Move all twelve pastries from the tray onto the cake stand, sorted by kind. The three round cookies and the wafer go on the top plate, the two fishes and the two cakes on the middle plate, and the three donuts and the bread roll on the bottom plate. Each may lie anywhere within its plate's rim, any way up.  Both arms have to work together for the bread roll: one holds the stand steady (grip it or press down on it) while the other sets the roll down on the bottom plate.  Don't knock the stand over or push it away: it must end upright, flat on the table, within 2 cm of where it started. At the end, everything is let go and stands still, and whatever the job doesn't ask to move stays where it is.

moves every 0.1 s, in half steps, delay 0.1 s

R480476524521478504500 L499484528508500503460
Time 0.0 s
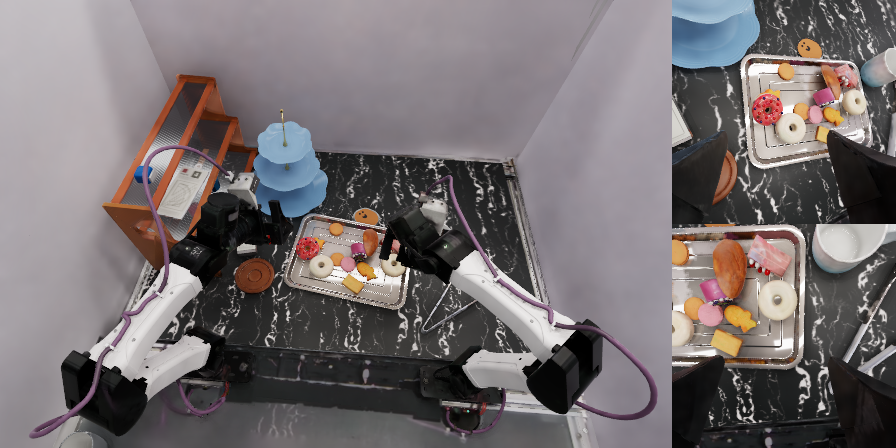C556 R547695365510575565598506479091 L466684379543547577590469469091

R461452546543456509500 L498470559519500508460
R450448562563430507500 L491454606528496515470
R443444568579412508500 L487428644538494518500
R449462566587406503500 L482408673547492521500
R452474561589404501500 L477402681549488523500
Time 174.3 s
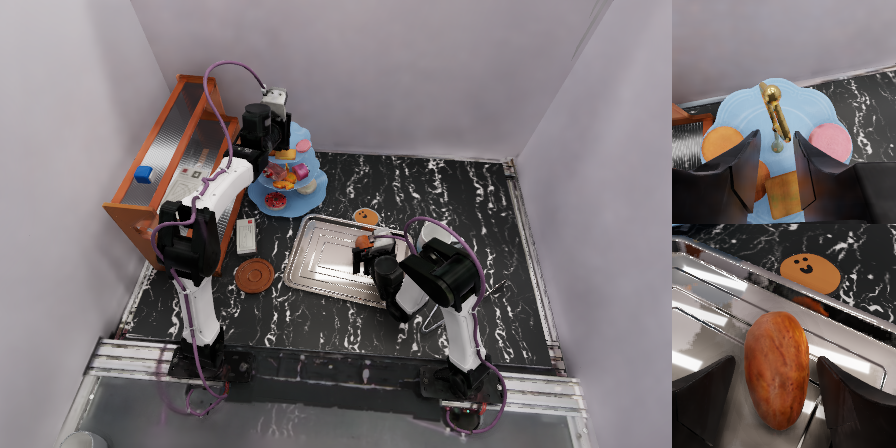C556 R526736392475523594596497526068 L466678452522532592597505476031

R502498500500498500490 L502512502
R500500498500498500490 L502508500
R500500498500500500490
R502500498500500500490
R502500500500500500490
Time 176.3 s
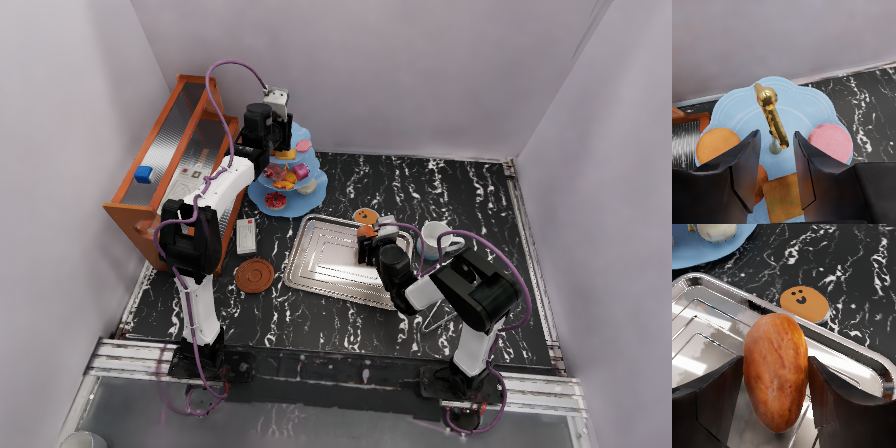C556 R526722392474521594596498527054 L466680453523534591597504474031

hold
hold
R498494502
R496490504
R496490504
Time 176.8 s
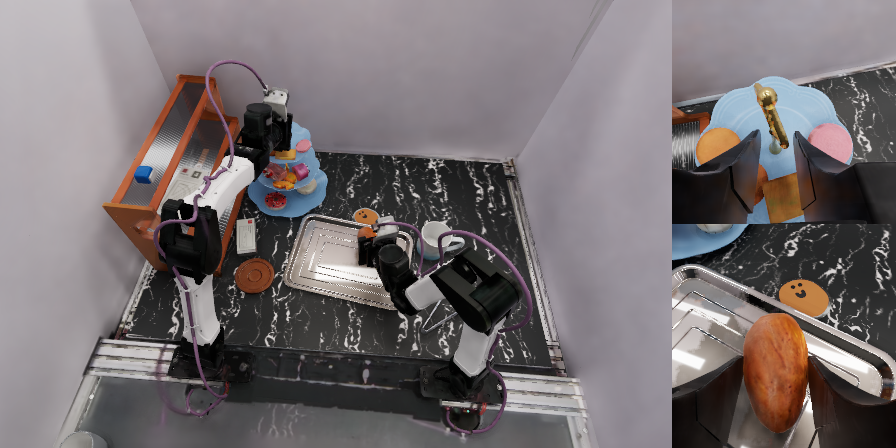C556 R526723392474524594596497527054 L466680453523534591597504474031

R496492502
hold
hold
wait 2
R485468506504496502500 L500500500500500500495
R469436509508490503500 L500500500500500500495
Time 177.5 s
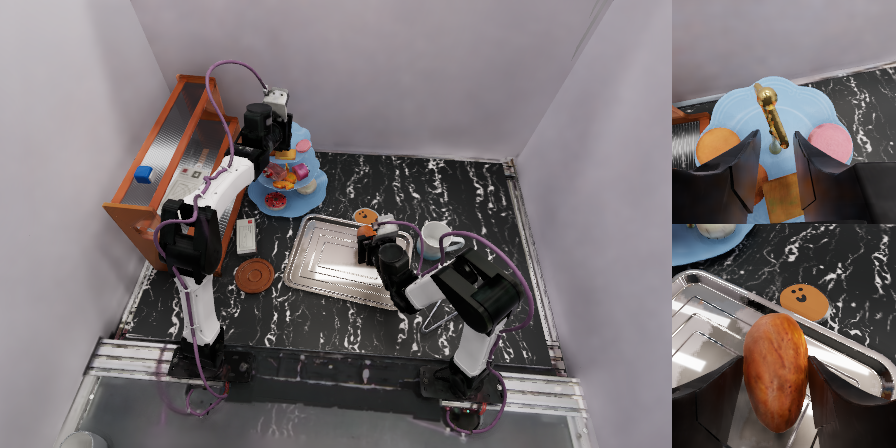C556 R526722393474523594596497527054 L466680453523534591597504474029

R419434535517476506500 L500500500500500500490
R379450555523466508500 L500500500500500500490
R350500568521458504500 L500500500500500500490
R336538566518456500500 L500500500500500500490
R347546559516460500500 L500500500500500500492
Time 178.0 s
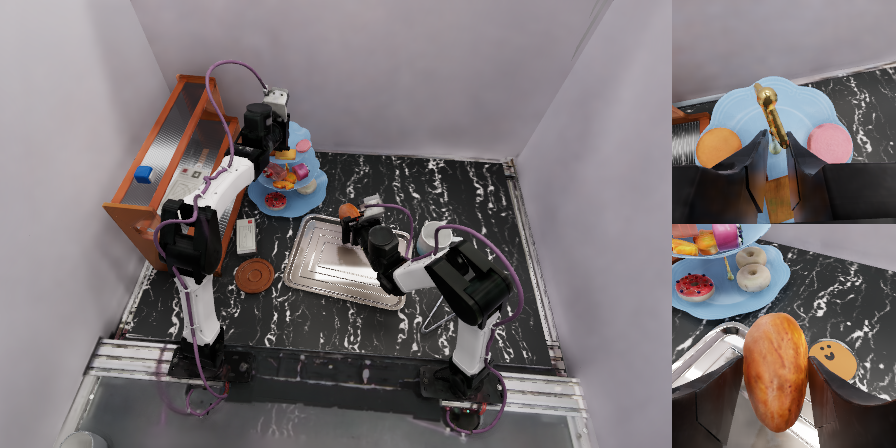C556 R507714405460511591591500541054 L466680453523534591597504474013

R359536555516466502500 L500500500500500500493
R387526550514476502500 L500500500500500500495
R406528546510484501500 L500500500500500500495
R431526536508490501500 L500500500500498500495
R449528528506492499500 L500500500500498498495
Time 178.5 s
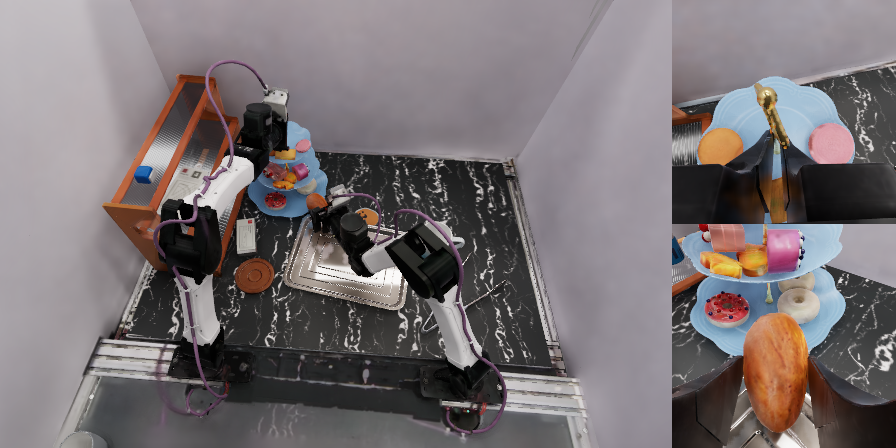C556 R487717418448502586586500552054 L466680453522534591596506474007

R469530509502494496500 L500500500500498498505
R480530498499496494500
R487532491499496492500
R489530491499496492500
R489530489499496492500
R487530489499496494500
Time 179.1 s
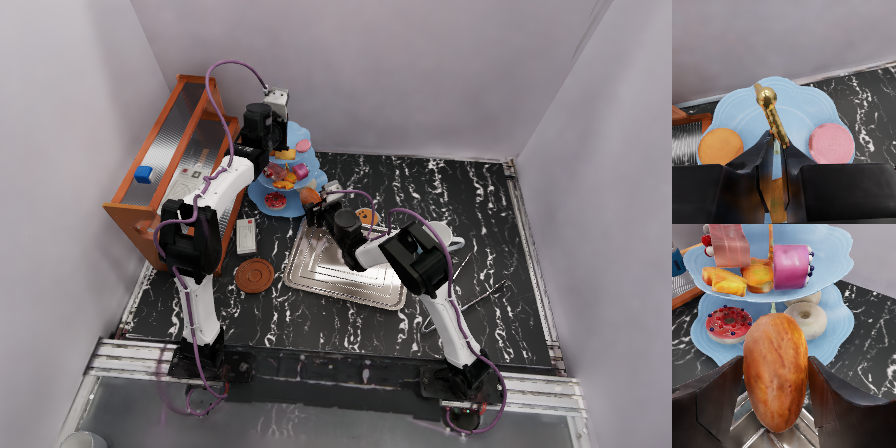C556 R485717421448500585585500552054 L466680453522534591596506474007

R489528489497496494500
R489520491
R494506497
hold
hold
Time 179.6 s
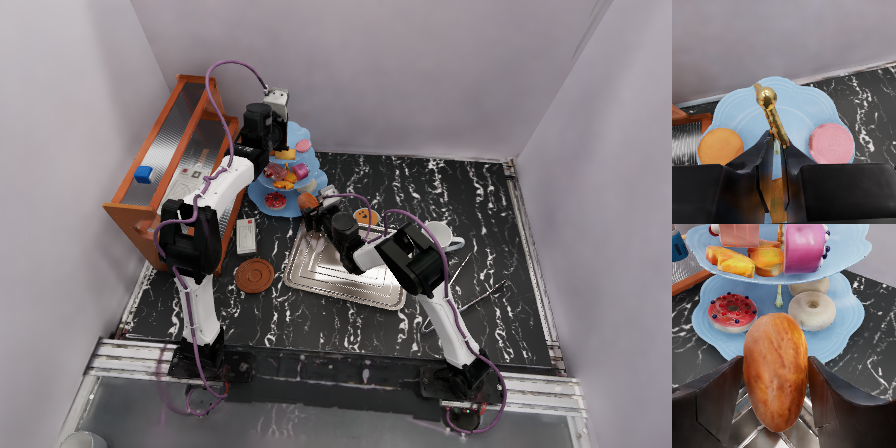C556 R483721419446503584584498554054 L466679453522534591596506474007

hold
hold
hold
R488514517496500498500
R475526533493500495500
R461530548493500495500
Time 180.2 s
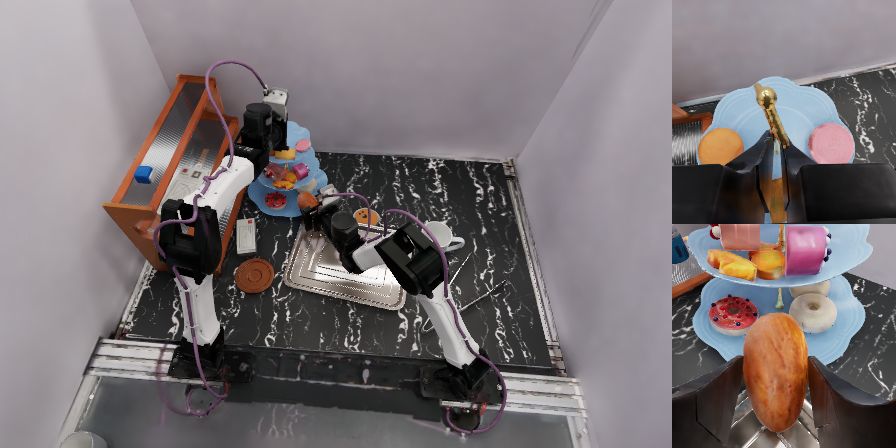C556 R481721422446502584584498554054 L465679453522534592597505475007

R457536553493500495500
R465532548496500496500
R470528541
R483524530498502498500
R488520523
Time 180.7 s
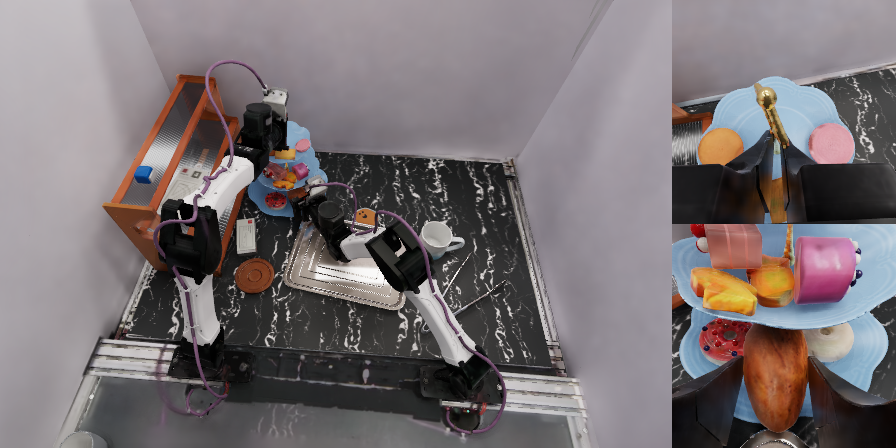C556 R472724431446502584584498554054 L465679453522534592597505475007

R498520516
R501520512
R505514508498502500514
R505510506500502500510
R507506505500502500507
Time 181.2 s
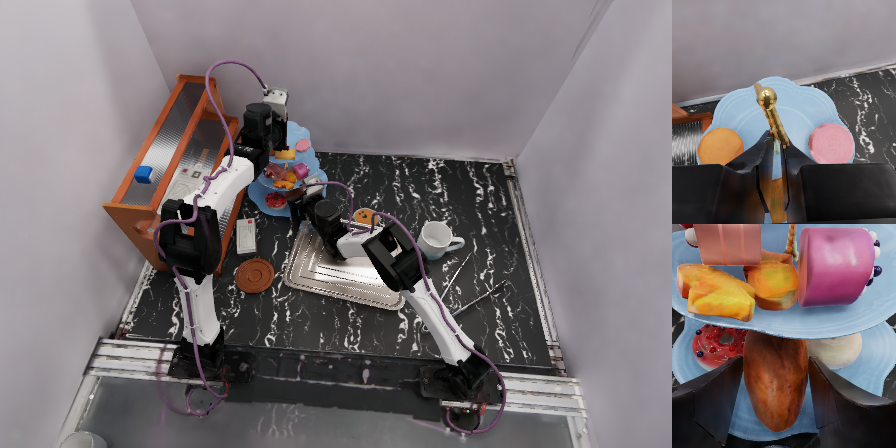C556 R471727433446502584584498554065 L465679453522534592597505475007

R507504505
R507504505
R507504505
R506502503
R506502503
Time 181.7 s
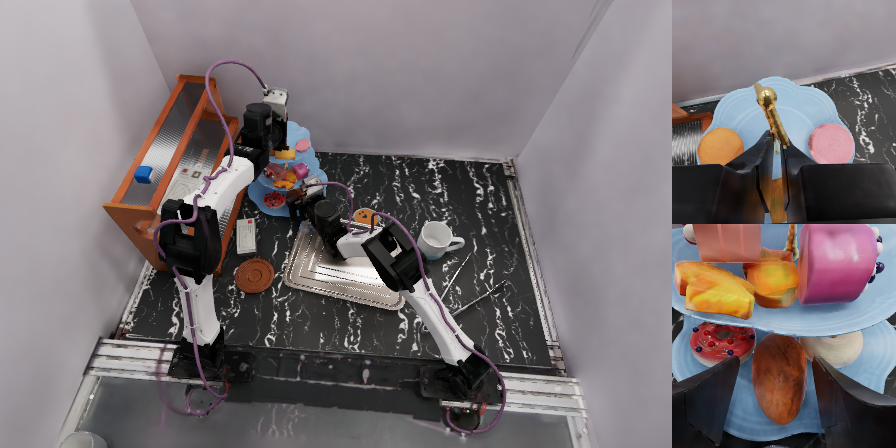C556 R471727433446502584584498554063 L465679453522534592597505475007

R504500504
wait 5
R502462496504500504500
R505426491509500507500
R517414474509500507500
R530402457509500507500
R548402426500500502528 L500502500500500500523
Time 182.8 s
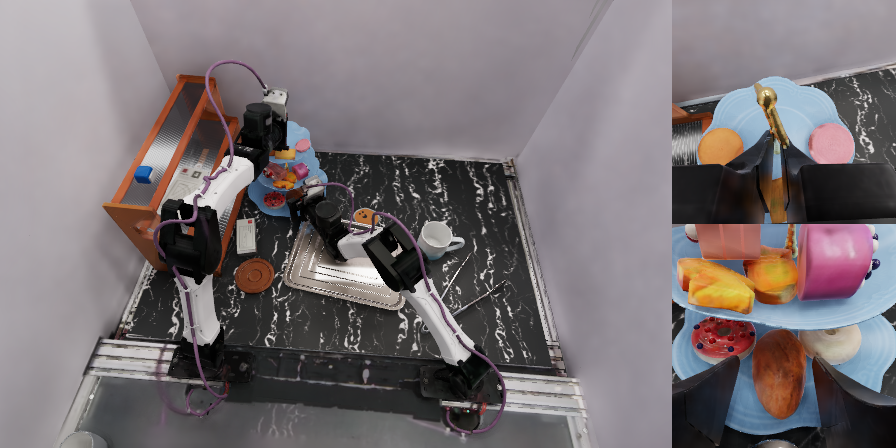C556 R473726430446503584584497554063 L465679453522534592597505475007

R562408407494502497528 L500502500500500500523
R573434392479502488520 L494478485504500502518
R572456386470502479500 L489456469508502503500
R559474395465500478500 L482454444506502503500
R550492404463500478500 L478448424507502505500
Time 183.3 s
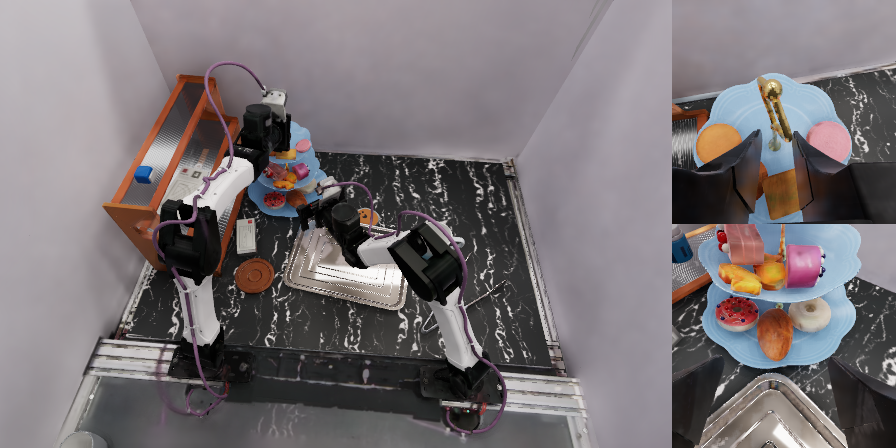C556 R485713415446511584584496554091 L466680451522534591597502476028

R534500428470500485500 L469442395505500506540
R526506445477500490500 L462448373501500506540
R518514460483502494500 L462458369497500508540
R512516466487502495500 L464466373493500509524
R509514471490502497500 L471478397493500509519
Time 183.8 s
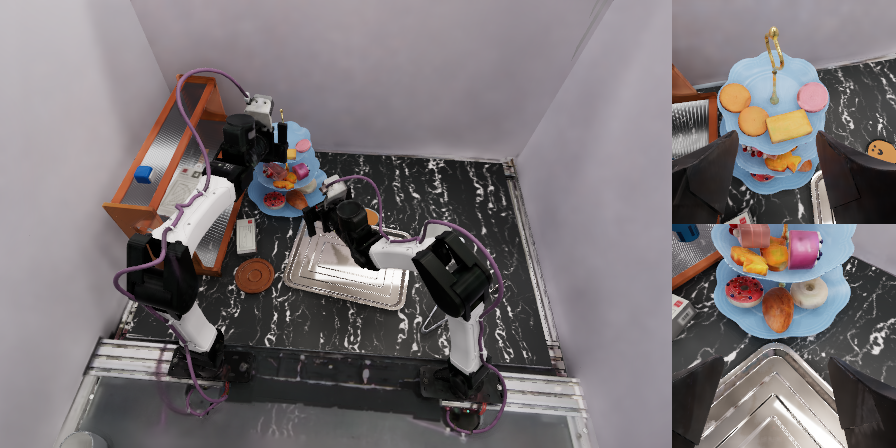C556 R490709408447522582583496555091 L461667431523530593597501476077

R507508475492502499500 L474498412489500509508
R508504477492502499500 L481514440489500511500
R508502477492502499500 L485522457489500511500
R506500479494502501500 L489524475489500511500
R503496488 L492526483491500511500
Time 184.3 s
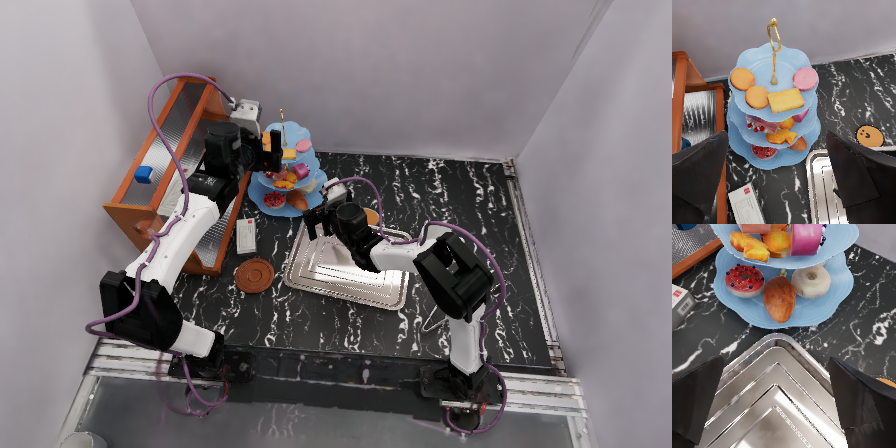C556 R490710405447525581583497555091 L458661418523529593597501475090

R502500496 L493524489491500509500
R502504500 L493520489493500509500
R502506502 L493520489493500509500
R500504502 L493518491495500509500
R500504502 L493516491495500509500
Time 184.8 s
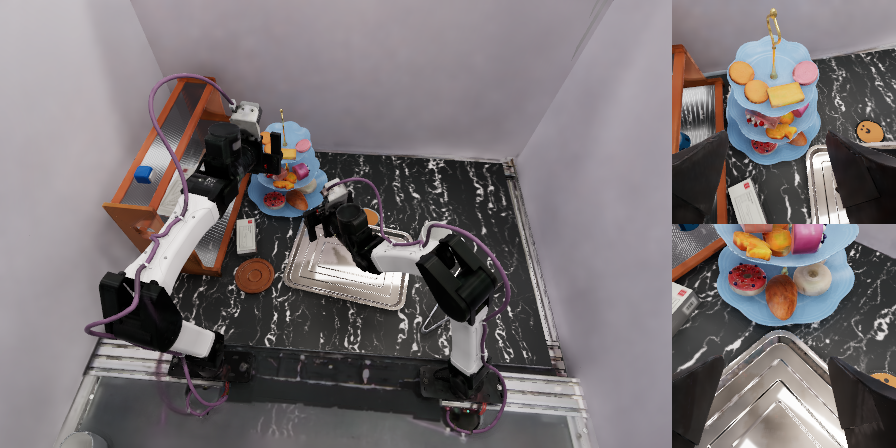C556 R490709404448526581584498554091 L457663417523532592597501475090

L495510492497500508500
L496504496499500506500
hold
L496498502
L496498502
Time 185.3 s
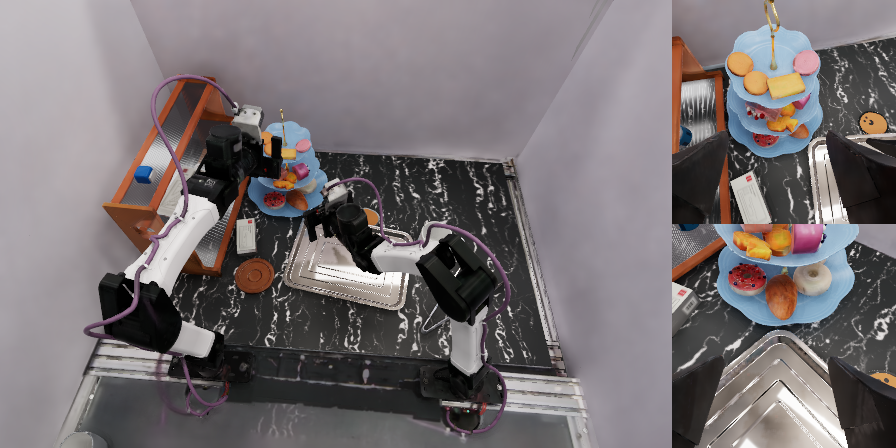C556 R490709404448526581584498554091 L457664416523535591597503474090

L496498502
L498498502
hold
hold
hold
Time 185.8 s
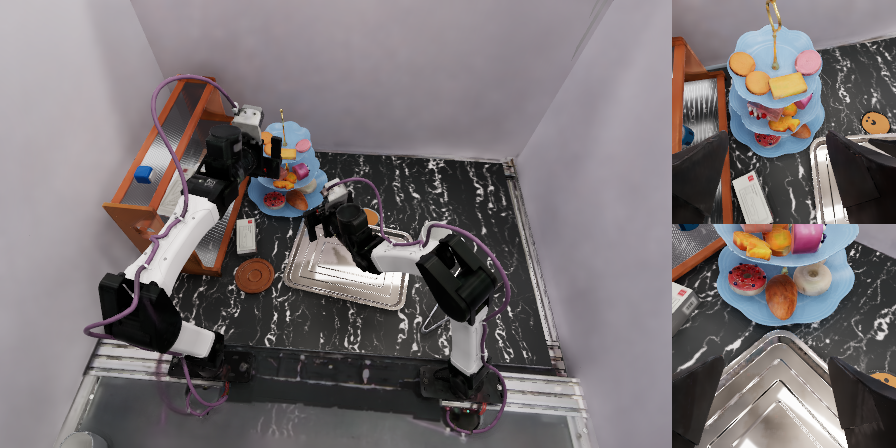C556 R490709404448526581584498554091 L457664416522535591597504475090

hold
hold
hold
hold
hold
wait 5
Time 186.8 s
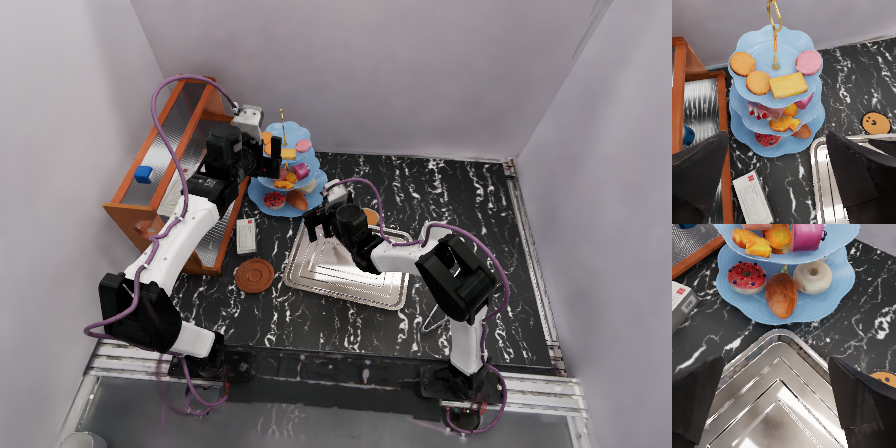C556 R490710404448526581584498554091 L457664416522535591597504475090

hold
hold
hold
hold
hold
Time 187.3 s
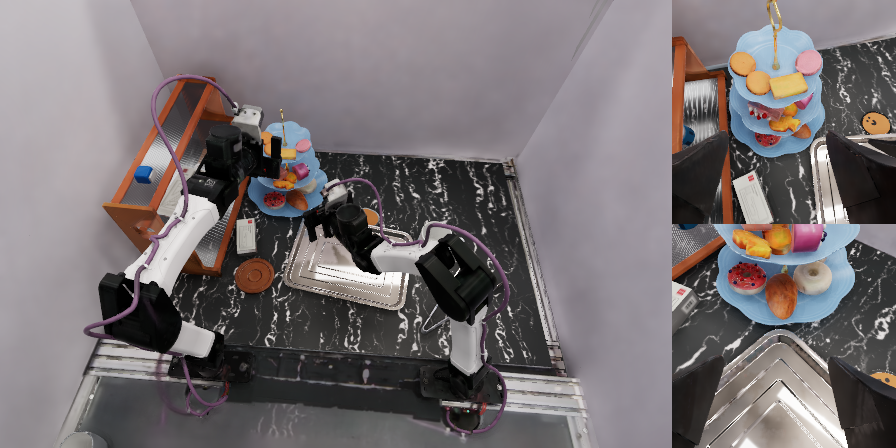C556 R490710404448526581584498554091 L457664416522535591597504475090

done
